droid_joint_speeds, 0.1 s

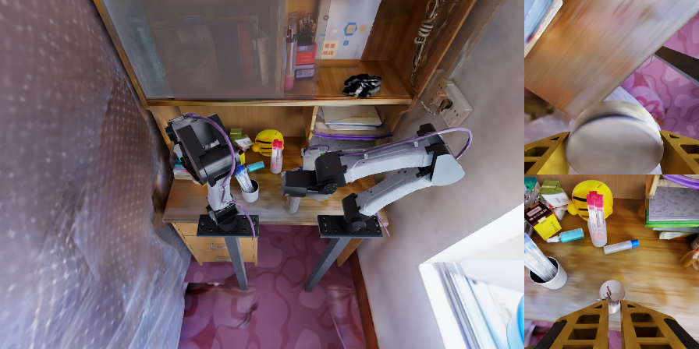R joints 90 61 38 -60 50 81, 128 -48 314, 77 7 -63, 9 -100 0, 4. L joints 34 79 47 -59 -1 80, 169 327 241, -2 0 -100, -72 -69 1, 56. Camera -364 90 965, 60 0 -80, 1 -100 0

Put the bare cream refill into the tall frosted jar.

[-0.11, 0.00, 0.00, 0.08, -0.02, -0.07, 1.00, 0.00, 0.00, 0.00, 0.00, 0.00, 0.00, 0.47]
